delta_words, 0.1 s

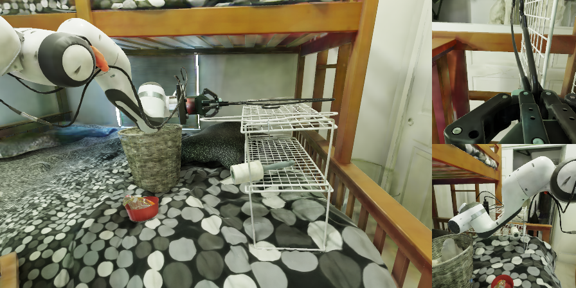R 38 126 924, 99 -7 -10, 7 100 -3, 7. Camera 505, 0 30 95, 100 0 0

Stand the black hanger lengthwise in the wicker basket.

R left 26 up 72 near 28 tipaway 4 cw 3 tipright 2 close 7
